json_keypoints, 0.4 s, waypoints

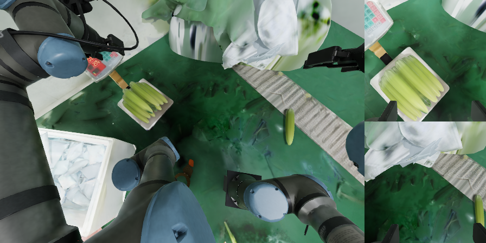R 377 -300 672, 48 2 -88, 1 -100 -2, 87. L 426 367 592, 39 1 -92, 25 -96 10, 87. Camera 77 4 1003, 28 12 -95, 16 -98 -8
{"right": {"points": [319.3, -302.4, 777.2, 376.3, -245.9, 673.0, 377.6, -353.3, 670.9]}, "left": {"points": [379.5, 366.1, 702.0, 439.6, 315.1, 596.8, 413.0, 418.6, 586.2]}}

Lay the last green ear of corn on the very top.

{"right": {"points": [319.3, -302.4, 777.2, 376.3, -245.8, 673.0, 377.6, -353.4, 670.9]}, "left": {"points": [317.2, 314.2, 774.0, 377.8, 262.1, 669.6, 375.4, 369.5, 669.9]}}
